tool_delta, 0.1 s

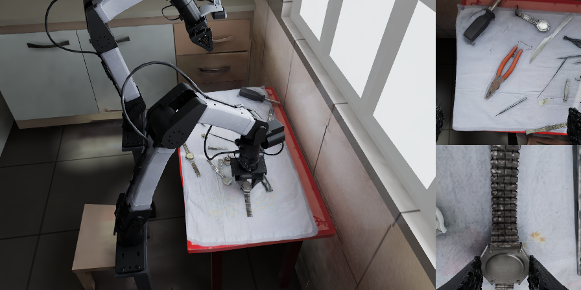R 94 864 711, 0 100 -1, 100 0 8, 35. L -29 571 1069, 47 88 7, 17 -1 -99, 94. Camera 884, 0 70 72, 100 -1 0

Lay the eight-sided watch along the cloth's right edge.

R500499495499500500490
